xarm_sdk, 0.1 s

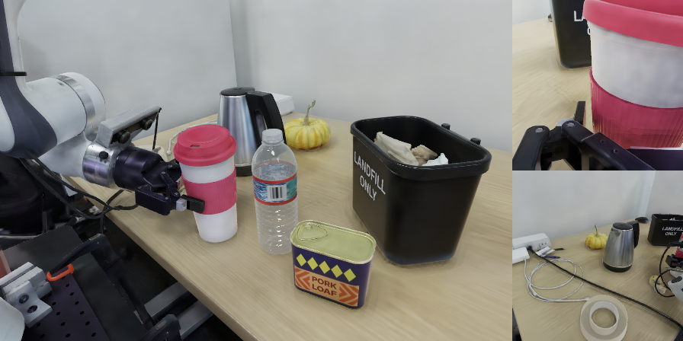R 360 -29 79, 51 -83 -23, -85 -53 2, 90. Camera 114 -413 341, 59 67 -45, 72 -69 -8
arm.set_servo_cartesian([359.8, -28.7, 79.0, 176.2, -76.5, -54.5])
arm.set_gripper_position(850)

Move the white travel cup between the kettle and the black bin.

arm.set_servo_cartesian([360.3, -36.6, 65.2, 179.2, -75.2, -58.4])
